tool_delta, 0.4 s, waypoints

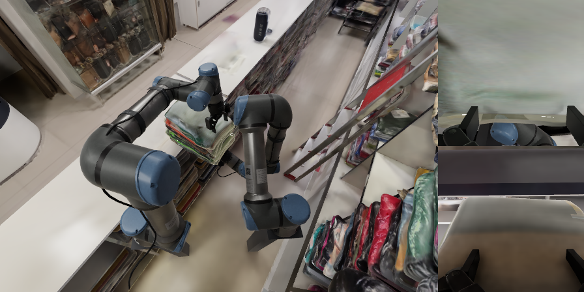R -77 1002 662, -80 -31 52, -55 0 -84, 88. L 5 799 617, 15 98 -12, 63 0 78, 88. Camera 1326, 0 85 53, 100 0 0

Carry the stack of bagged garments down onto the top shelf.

R495480482500500500500 L485521505500499500499
